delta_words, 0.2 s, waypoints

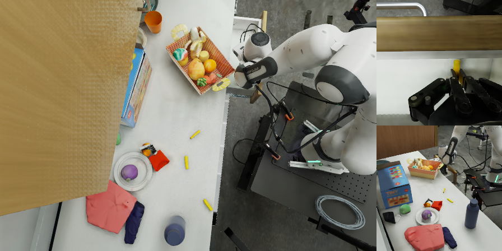R 280 1130 490, 3 100 -1, -14 -1 -99, 12. Camera 995, 0 98 20, 100 0 0

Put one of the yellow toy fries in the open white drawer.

R left 15 down 4 away 12 tipaway 1 tipleft 2 close 12
